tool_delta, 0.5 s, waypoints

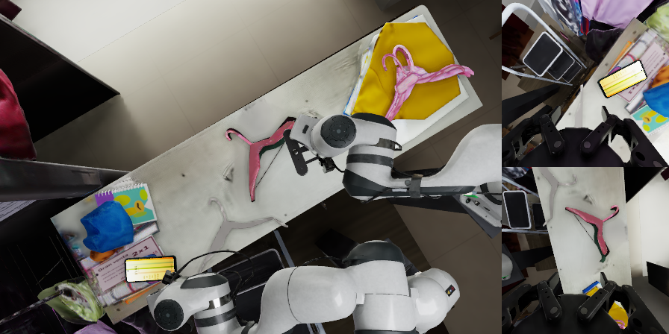R 182 1234 108, 1 100 0, -35 1 94, 90. L -181 1324 -287, 0 100 -1, -91 1 41, 90. Camera 1472, 0 100 4, 100 0 0

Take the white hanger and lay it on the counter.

R501501499500500500500 L499498498500499500500
